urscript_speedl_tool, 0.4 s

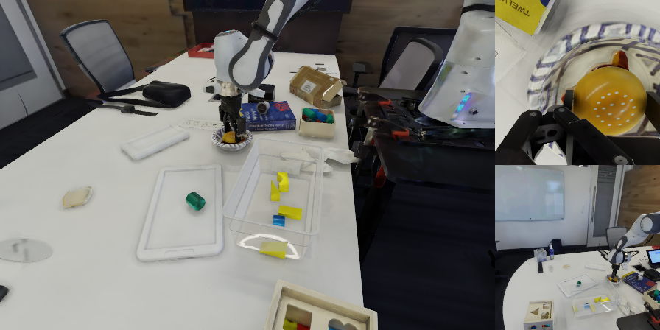R -55 475 806, 1 100 0, 56 -1 -83, 71. Camera 510, 0 60 80, 100 0 0

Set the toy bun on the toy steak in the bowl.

speedl(in_tool([0.002, -0.001, 0.003, 0.00, -0.01, 0.00]), a=5)
rq_move(10)
